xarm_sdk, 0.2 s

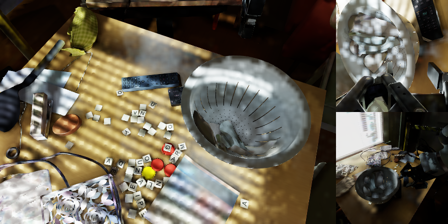R 486 183 207, 60 -12 -79, -76 20 -61, 55. Camera 852 13 554, -45 -1 -89, 1 100 -1
arm.set_servo_cartesian([485.9, 182.7, 207.3, -142.1, 1.6, -103.2])
arm.set_gripper_position(533)

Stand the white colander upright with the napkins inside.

arm.set_servo_cartesian([468.5, 164.2, 221.9, -142.5, 0.6, -103.1])
arm.set_gripper_position(525)
